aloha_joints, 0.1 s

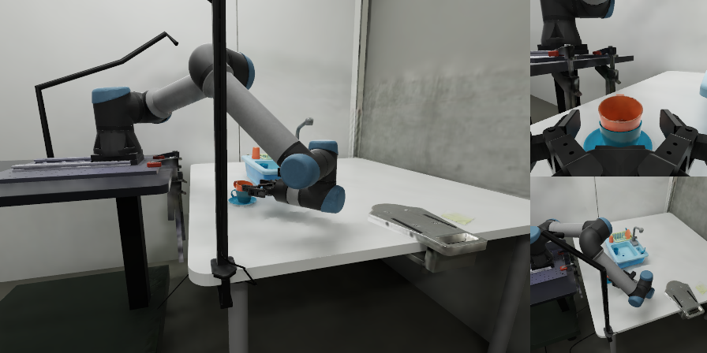R joints -227 -14 54 -41 -82 -179, 446 -229 71, -59 81 -3, 81 59 -1, 85. Camera 254 -1027 290, 27 94 -23, 96 -28 1
[-3.953, -0.246, 0.937, -0.716, -1.438, -3.132, 1.00]

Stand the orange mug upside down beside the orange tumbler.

[-3.949, -0.283, 1.038, -0.787, -1.435, -3.133, 1.00]
